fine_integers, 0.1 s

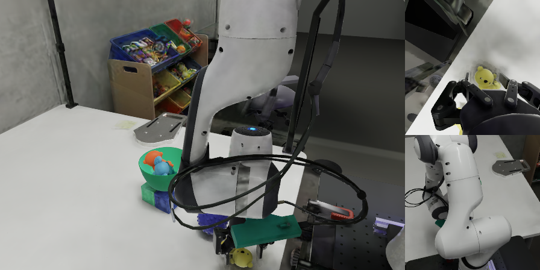R 343 0 21, -3 3 -100, 82 57 0, 78. Camera 242 506 644, 33 -81 -49, -93 -38 0
34256,-8,2107,-14390,-27487,-290,7810

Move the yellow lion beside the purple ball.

34583,26,1883,-14391,-27570,-252,7754
